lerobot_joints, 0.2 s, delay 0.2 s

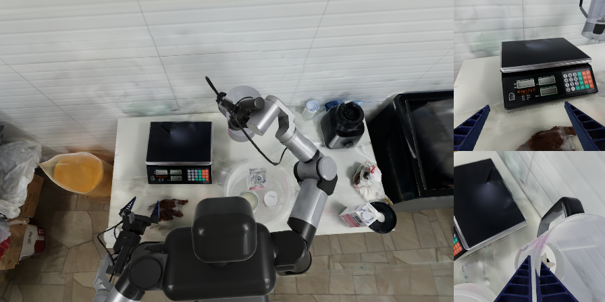R joints -84 -49 35 -87 -75 85 -98, 537 -75 369, 46 41 -79, 82 -53 20, 7. L joints 65 46 10 -134 11 -17 61, 240 322 194, 93 -25 -28, -25 -97 4, 103. Camera 32 -39 1333, 34 -1 -94, -7 -100 -2
{"right_j1.pos": -83.8, "right_j2.pos": -49.0, "right_j3.pos": 34.6, "right_j4.pos": -87.2, "right_j5.pos": -74.9, "right_j6.pos": 84.9, "right_j7.pos": -98.3, "right_grip.pos": 7, "left_j1.pos": 64.8, "left_j2.pos": 46.3, "left_j3.pos": 9.7, "left_j4.pos": -134.5, "left_j5.pos": 10.6, "left_j6.pos": -16.6, "left_j7.pos": 60.7, "left_grip.pos": 100}

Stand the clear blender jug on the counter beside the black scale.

{"right_j1.pos": -76.5, "right_j2.pos": -51.6, "right_j3.pos": 31.9, "right_j4.pos": -87.1, "right_j5.pos": -71.1, "right_j6.pos": 82.9, "right_j7.pos": -98.9, "right_grip.pos": 0, "left_j1.pos": 64.8, "left_j2.pos": 46.3, "left_j3.pos": 9.7, "left_j4.pos": -134.5, "left_j5.pos": 10.6, "left_j6.pos": -16.6, "left_j7.pos": 60.7, "left_grip.pos": 100}
